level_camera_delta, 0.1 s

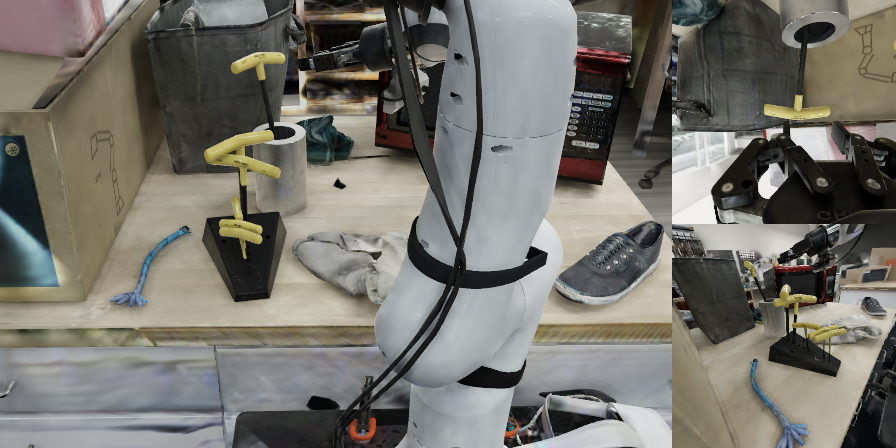R -40 394 1168, -84 32 44, -49 -9 -87, 53. Camera 687, 0 53 85, 100 0 0

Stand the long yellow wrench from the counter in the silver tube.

R500500491499499501499
